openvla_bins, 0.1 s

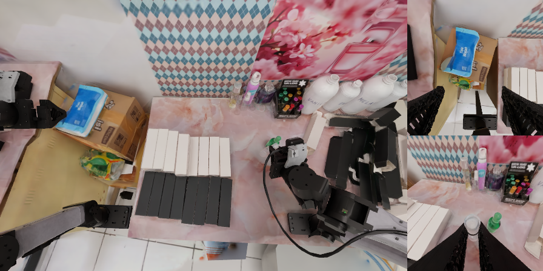R 235 44 559, -19 -64 75, 98 -18 9, 17. L -431 -59 455, 3 -14 99, 100 1 -3, 94. Camera 705, -2 -36 -93

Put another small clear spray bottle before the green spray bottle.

133 134 134 127 129 127 4 128 128 128 128 128 128 255
